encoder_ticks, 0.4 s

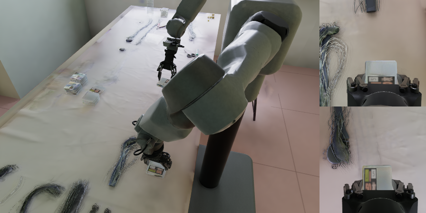R joints 45 29 -119 112 54 -23 -19, 353 -200 82, 7 33 -94, 98 -20 0, 70. L joints 132 19 -48 -111 -20 15 27, 252 331 37, -1 -21 -98, -100 6 0, 76. Camera 120 831 824, 18 -73 -66, -97 -26 1
2558,2380,695,3327,2668,1789,1834,70,3550,2269,1503,784,1815,2224,2357,76

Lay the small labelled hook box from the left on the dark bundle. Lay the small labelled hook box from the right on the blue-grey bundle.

2532,2412,720,3353,2698,1768,1881,54,3485,2250,1513,768,1821,2232,2411,60
